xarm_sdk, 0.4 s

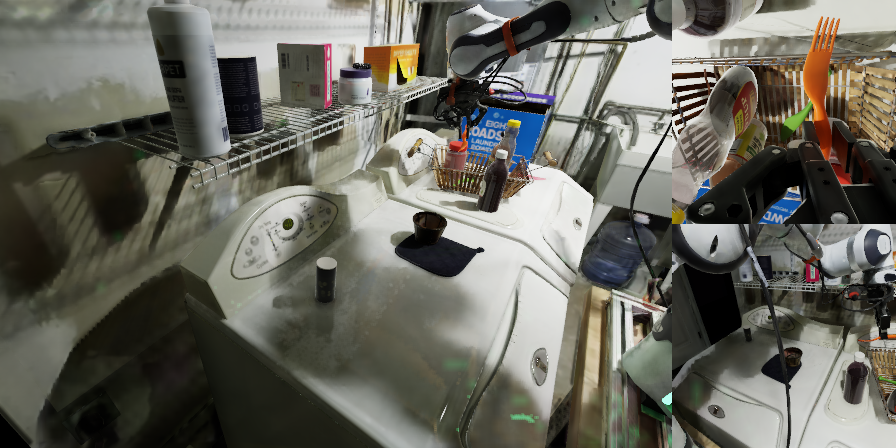R 564 -413 214, -15 -27 -95, 96 19 -20, 15. Camera 287 661 505, 49 -69 -53, -80 -59 3
arm.set_servo_cartesian([564.4, -412.6, 213.7, -167.9, 13.1, 104.1])
arm.set_gripper_position(150)

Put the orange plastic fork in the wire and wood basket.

arm.set_servo_cartesian([544.3, -481.0, 195.4, -161.3, 14.7, 104.7])
arm.set_gripper_position(0)
